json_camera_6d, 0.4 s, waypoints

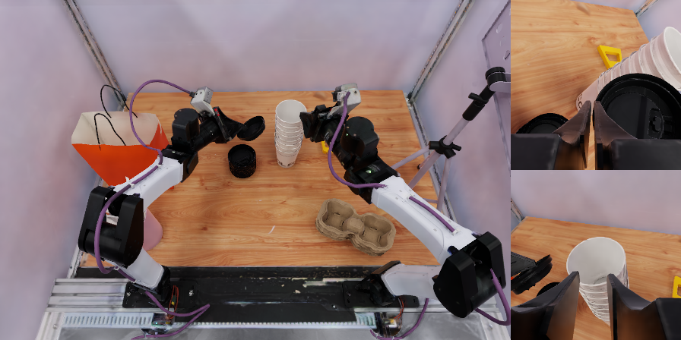R 139 -145 825, -39 -77 51, 91 -23 35, 26. L -50 -132 934, 62 -56 55, 69 5 -72, 3. Camera 945, -2 -52 -85
{"right": {"position": [0.139, -0.145, 0.825], "rotation": [0.153, -0.597, -0.787, 0.908, -0.230, 0.351], "gripper": 0.026}, "left": {"position": [-0.050, -0.132, 0.934], "rotation": [-0.372, -0.830, -0.415, 0.691, 0.051, -0.721], "gripper": 0.003}}

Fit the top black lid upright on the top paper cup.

{"right": {"position": [0.079, -0.142, 0.798], "rotation": [0.271, -0.455, -0.848, 0.812, -0.366, 0.455], "gripper": 0.086}, "left": {"position": [-0.037, -0.143, 0.906], "rotation": [-0.462, -0.870, -0.175, 0.512, -0.100, -0.853], "gripper": 0.000}}
